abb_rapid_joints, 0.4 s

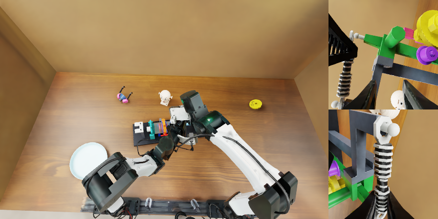R joints 33 92 83 -40 25 -79, 396 -70 247, 72 0 -70, 68 22 70, 14. L joints -44 99 34 62 -17 74, 351 -41 187, 87 -49 -5, -19 -24 -95, 31. Camera 12 40 895, 49 1 -87, 3 -100 0
T_ROB_R: MoveAbsJ [33.3,91.7,83.4,-40.2,24.6,-79.0], vmax, fine, tool0;
T_ROB_R: g_MoveTo 14.2;
T_ROB_L: MoveAbsJ [-43.9,98.6,33.8,61.5,-17.0,73.5], vmax, fine, tool0;
T_ROB_L: g_MoveTo 30.9;

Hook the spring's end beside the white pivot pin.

T_ROB_R: MoveAbsJ [32.9,91.4,83.3,-40.3,24.3,-78.9], vmax, fine, tool0;
T_ROB_R: g_MoveTo 0.0;
T_ROB_L: g_MoveTo 30.3;
